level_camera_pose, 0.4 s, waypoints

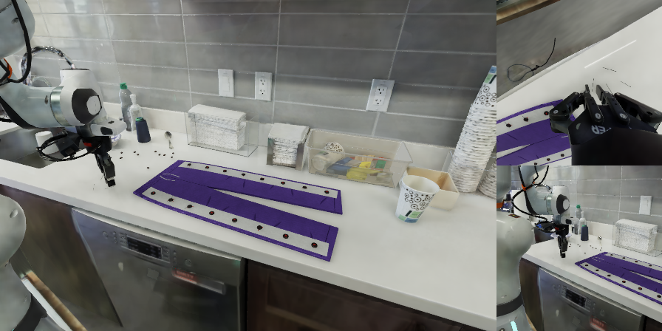R -448 453 701, 1 100 -2, -65 2 76, 24. Camera 481, 1 49 87, 100 -1 0
R388613425501600498435502576024

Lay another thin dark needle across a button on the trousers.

R387617426500600500436501577024
